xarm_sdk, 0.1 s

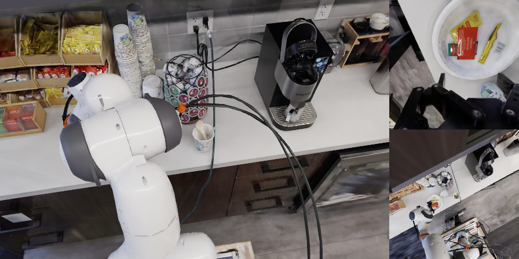R 527 134 119, -1 -25 -97, 98 -18 4, 84. Camera -147 -64 1078, 58 -6 -81, -12 -99 -1
arm.set_servo_cartesian([526.9, 134.0, 118.9, 177.7, 14.3, 79.3])
arm.set_gripper_position(849)

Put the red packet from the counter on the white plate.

arm.set_servo_cartesian([507.5, 132.1, 133.8, 179.9, 14.4, 80.4])
arm.set_gripper_position(848)
